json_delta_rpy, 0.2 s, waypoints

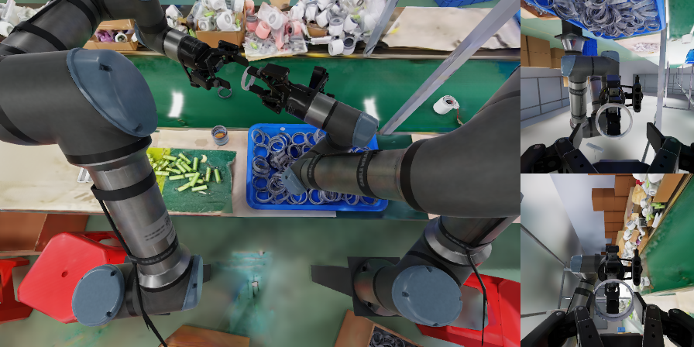R 502 30 312, 50 86 0, 0 0 -100, 57. L 518 64 310, -50 -87 0, 87 -50 0, 87. Camera 67 8 756, 37 0 -93, 0 -100 0

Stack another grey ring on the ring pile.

{"right": {"position": {"x": 0.1, "y": -0.1, "z": 0.1}, "rotation": {"roll": 0.1, "pitch": 0.0, "yaw": 0.0}, "grip": 0.19}, "left": {"position": {"x": -8.2, "y": -15.9, "z": 0.9}, "rotation": {"roll": 0.0, "pitch": -0.2, "yaw": 0.0}, "grip": 0.86}}
